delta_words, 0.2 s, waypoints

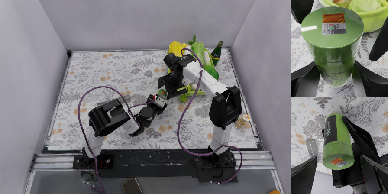R 78 805 502, -17 98 7, 41 13 -90, 70. L 58 877 510, 48 6 88, 85 22 -48, 49. Camera 950, -2 86 51, 100 2 0

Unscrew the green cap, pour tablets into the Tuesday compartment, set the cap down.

R left 3 down 2 away 1 tipaway 1 ccw 1 close 1 L down 2 tipaway 0 close 43
